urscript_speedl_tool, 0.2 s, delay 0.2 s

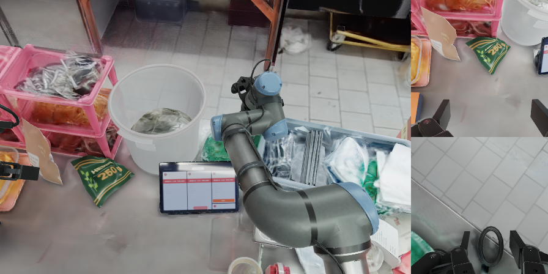R 136 1101 871, -17 94 30, 87 0 49, 46. L -405 708 419, 7 89 45, 99 -2 -12, 88. Camera 1121, 0 81 59, 100 0 0

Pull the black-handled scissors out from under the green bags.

speedl(in_tool([-0.001, -0.001, 0.004, 0.00, 0.00, 0.00]), a=5) # right
rq_move(124) # right
speedl(in_tool([0.000, 0.000, 0.000, 0.00, 0.00, 0.00]), a=5) # left
rq_move(0) # left
